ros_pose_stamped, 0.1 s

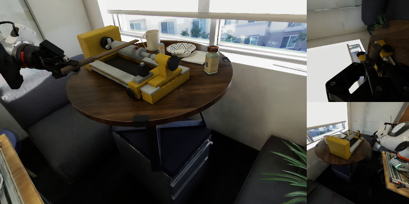R 395 -55 163, 50 -83 -24, 0 27 -96, 20. Camera 218 -588 370, 54 59 -60, 67 -73 -11
pose: {position: {x: 0.3953, y: -0.0549, z: 0.1627}, orientation: {x: -0.155, y: 0.771, z: -0.583, w: 0.206}}
gripper: {position: 0.0198}

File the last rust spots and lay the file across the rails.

pose: {position: {x: 0.3979, y: -0.0569, z: 0.1627}, orientation: {x: -0.149, y: 0.769, z: -0.588, w: 0.203}}
gripper: {position: 0.0000}
